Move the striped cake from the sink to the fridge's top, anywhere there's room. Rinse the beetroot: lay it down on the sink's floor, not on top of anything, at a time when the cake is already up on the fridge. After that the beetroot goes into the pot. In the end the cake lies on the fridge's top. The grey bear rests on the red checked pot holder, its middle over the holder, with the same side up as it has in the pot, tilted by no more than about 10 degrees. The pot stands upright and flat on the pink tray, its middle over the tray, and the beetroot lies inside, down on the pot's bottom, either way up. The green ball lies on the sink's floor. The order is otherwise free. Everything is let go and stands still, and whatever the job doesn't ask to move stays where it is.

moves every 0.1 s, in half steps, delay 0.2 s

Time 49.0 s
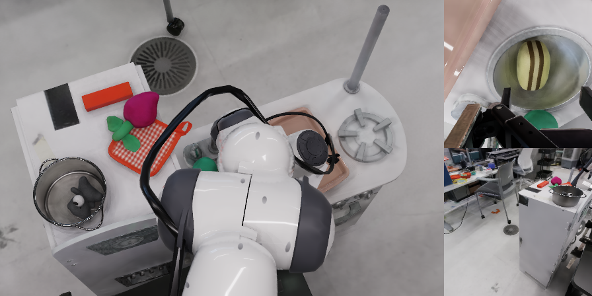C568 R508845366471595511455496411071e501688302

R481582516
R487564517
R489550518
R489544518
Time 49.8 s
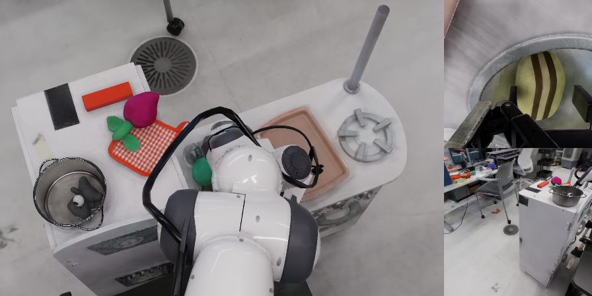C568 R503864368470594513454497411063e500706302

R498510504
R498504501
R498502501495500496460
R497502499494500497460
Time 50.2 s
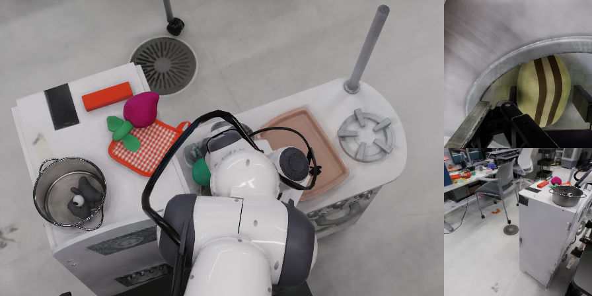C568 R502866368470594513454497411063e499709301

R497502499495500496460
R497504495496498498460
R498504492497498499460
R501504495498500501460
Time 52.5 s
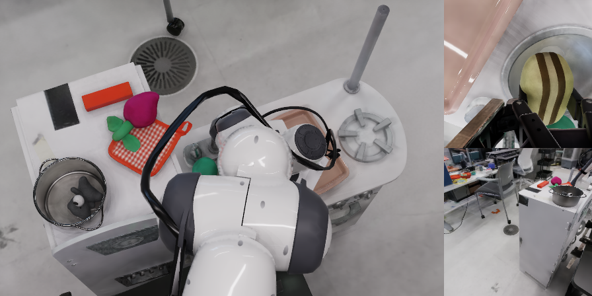C568 R511843371473595513451498413045e501687302

R475276461497510502490
R475280461496512500490
R475282461496512500490
R474284464496512500490
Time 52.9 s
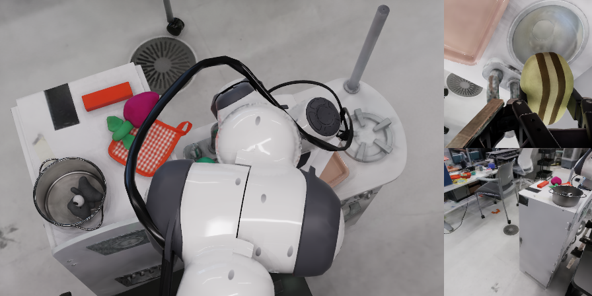C568 R511814372472595515447497415045e499663296

R475286466498514501490
R478288466498514501490
R474290467500514500490
R470292469500514500490
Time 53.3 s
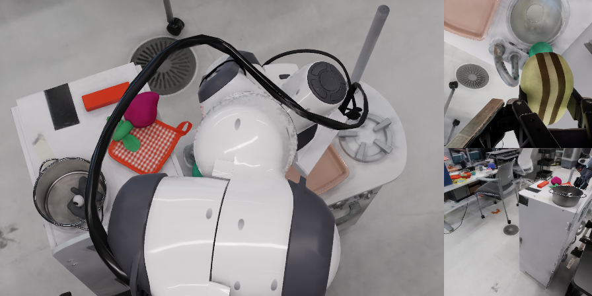C568 R509785373473595515442496419045e494643284

R450300469501516502490
R432306468501516502490
R399328466501518502490
R375348464501518502490
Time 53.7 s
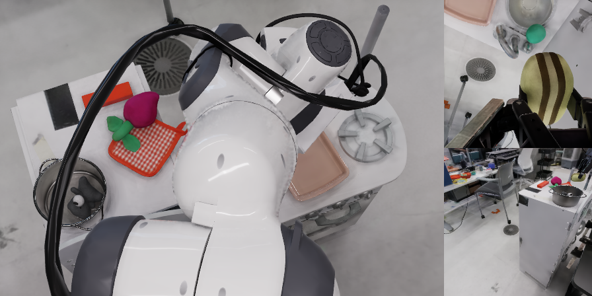C568 R506756373475595516435496424045e490628269

R346386462501518502490
R329416461503516501490
R319450460503516501490
R317472463504514500490
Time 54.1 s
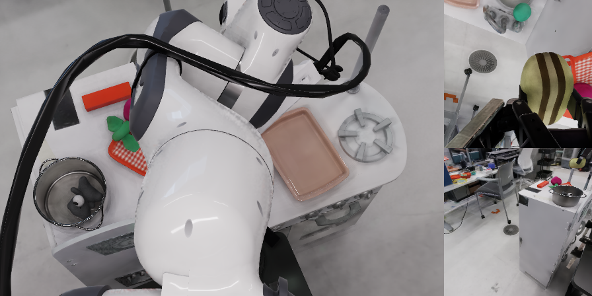C568 R488735372476595518428495430045e486620255

R319488467506514499490
R322496469506514499490
R324498473507514500490
R326500476507512500490
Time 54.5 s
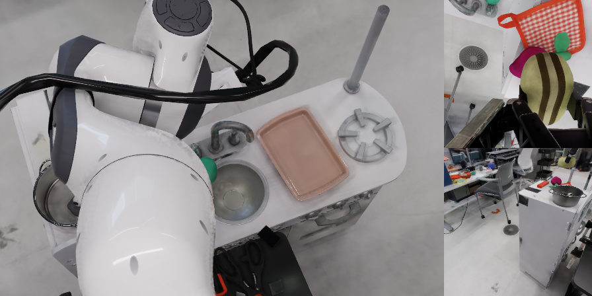C568 R460731368478596518423494436045e482618249

R341520482507512500490
R356542487507512500490
R407574496507510500490
R453598502507506500490
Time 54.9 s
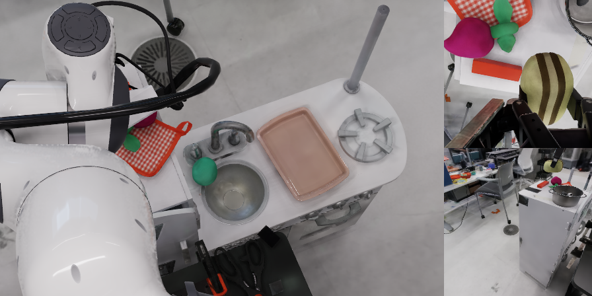C568 R433733364479596520419495441045e477619250

R489594509506502499490
R502580508
R501556506
R496538505506500503490
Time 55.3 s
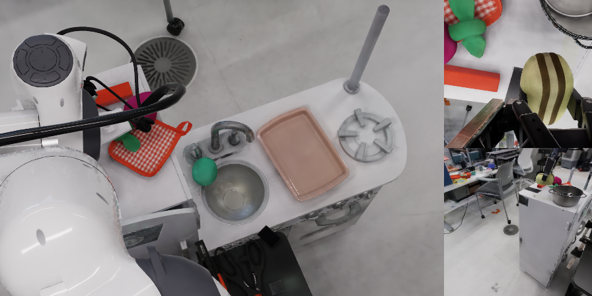C568 R425746363481596521417496444045e471622257

R493526504506498506490
R492520502506498506490
R495510503507496505490
R498502504506496503490
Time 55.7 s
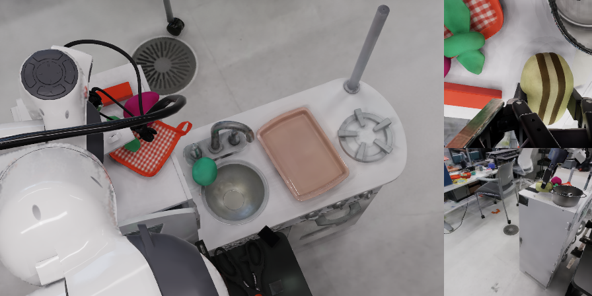C568 R425755363482596521417496445045e469625261

R498494504506496503490
R497492502506496503490
R498490504506496503490
R498490504506496503490
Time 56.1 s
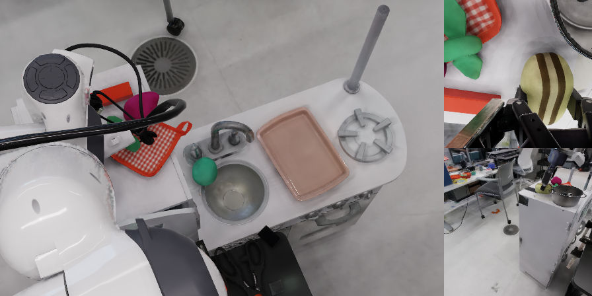C568 R425757364482596521416496445045e469626263

R498492501505496504524
R501494497504498502524
R501496495503498501524
R503498494500500500517
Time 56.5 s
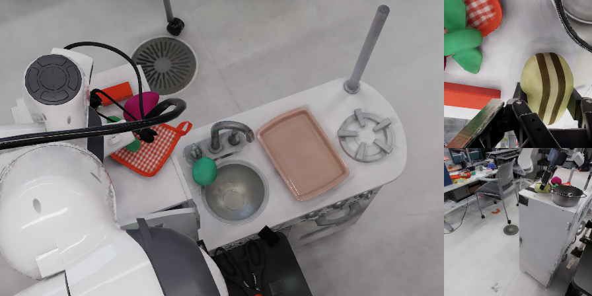C568 R424756365480595523417496444048e469626263

R500496493500500500508
R501494495
R500494496
R501494497
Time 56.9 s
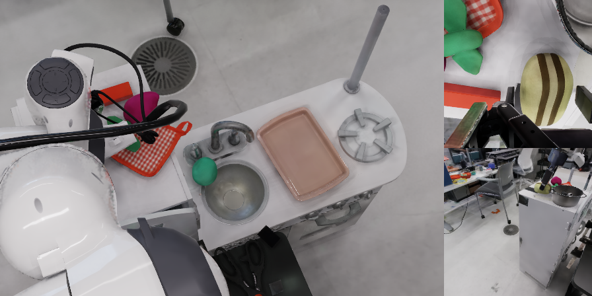C568 R424756364480595523417496444069e469626263

R501496497
hold
hold
hold
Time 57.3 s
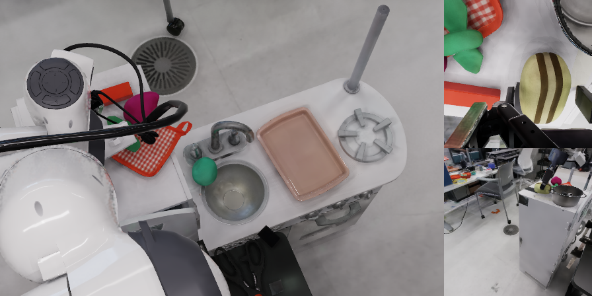C568 R424755364480595524417496444069e470625262

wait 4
R498480501
R498456501
R504418500499500498505
R512386497497500499505
R526394497502524499505
R535416496505546501500
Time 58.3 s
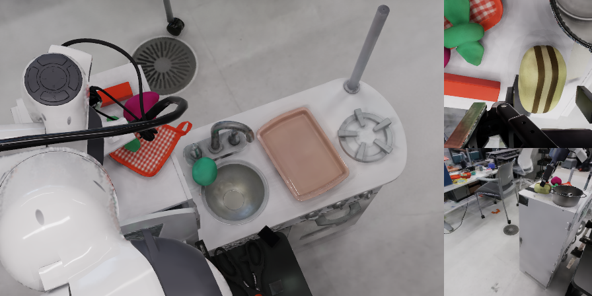C568 R424750364479595524418496443071e471623259

R542452489507566500500
R544480484508574502500
R548494486513580502500
R544498488514576504500
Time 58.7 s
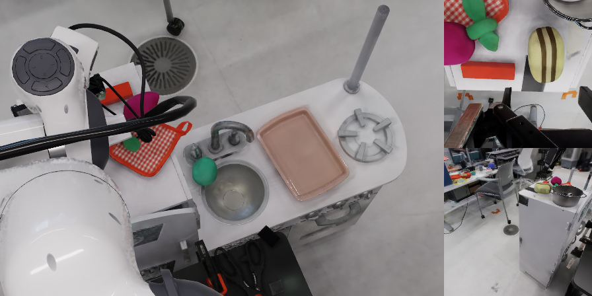C568 R429737365484594531407497462074e475619250

R534498492512560505500
R538496494513562506500
R542494496515568505500
R549492497516578504505
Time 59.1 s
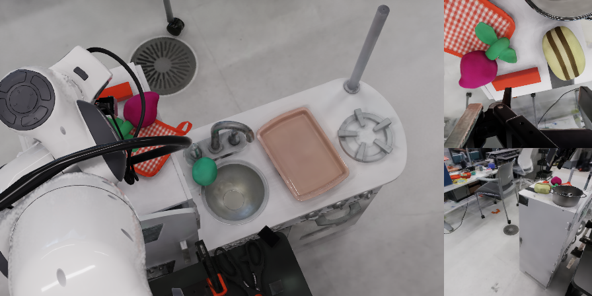C568 R436737363496592539400498496074e476618247

R553494495516584504505
R557492495516586504505
R558490496515586503500
R552488502514574501500
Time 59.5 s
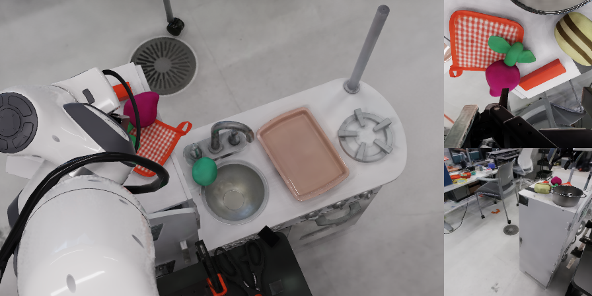C568 R442737362509589544406493532079e477617246

R545486506513564499500
R529486511511542498500
R519488512509524495500
R511488515506512494500
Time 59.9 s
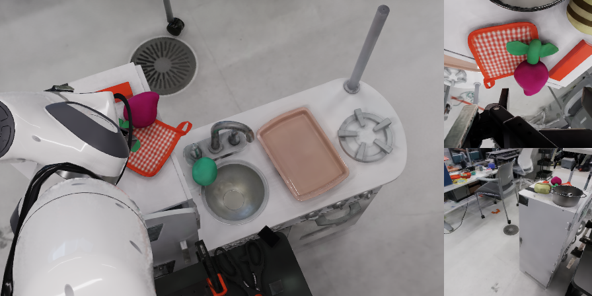C568 R449737360522588543423489563080e477617245

R508490514506506494500
R506490515504504495500
R508490514504504495500
R505492513504502495500
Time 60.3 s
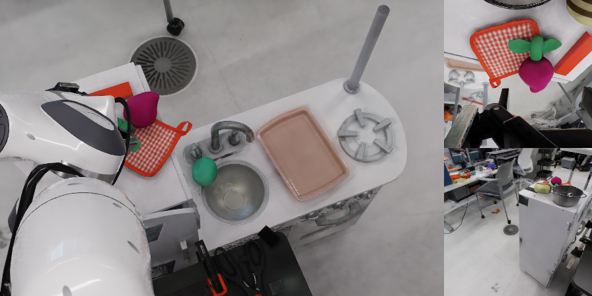C568 R450736361525587542428487568080e477617245

R503496510
R500500504
R499504503
R498504501
